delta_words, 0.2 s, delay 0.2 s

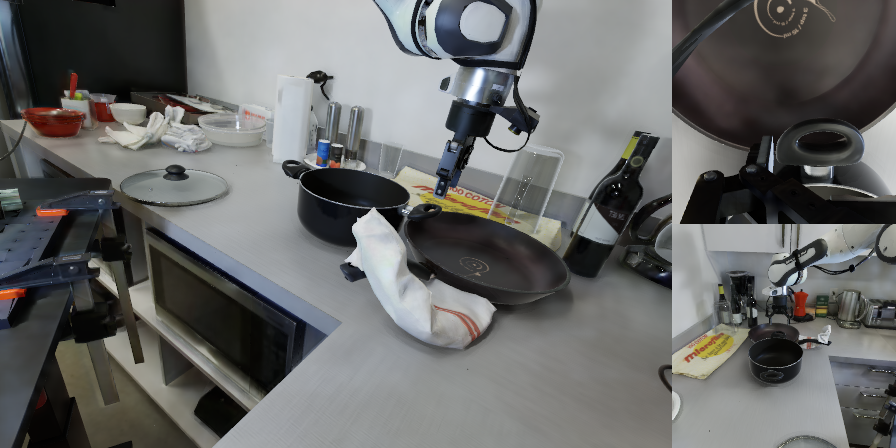R 234 192 593, -3 100 2, -52 0 -85, 88. Camera 342, 6 43 90, 99 -13 0

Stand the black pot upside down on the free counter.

R right 1 down 22 away 1 tipaway 0
